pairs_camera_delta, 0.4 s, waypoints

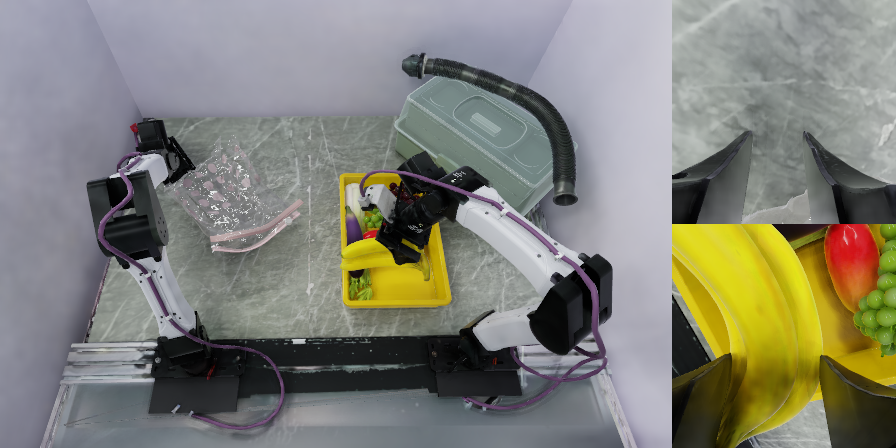R 142 50 886, -42 40 81, 31 -78 55, 66. L -420 -140 1108, -22 -17 96, 82 -56 9, 40. Camera 942, 1 -51 -86

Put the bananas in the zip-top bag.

R: position x=-85 y=-21 z=-5 rotation rx=+10.1 ry=+9.6 rz=+9.3 grip=-40 | L: rotation rx=+0.0 ry=+0.1 rz=+0.1 grip=+1
